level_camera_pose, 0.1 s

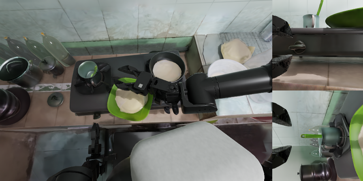R -86 504 249, -85 29 43, -45 0 -89, 49. L -251 815 53, -6 -1 100, -1 100 1, 42. Camera 911, 0 95 33, 100 0 0
R478626312415529543455500411049 L437704263494499600499600501042

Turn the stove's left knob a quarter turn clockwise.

R478626312415529543455500411050 L438704257494500600500600500042
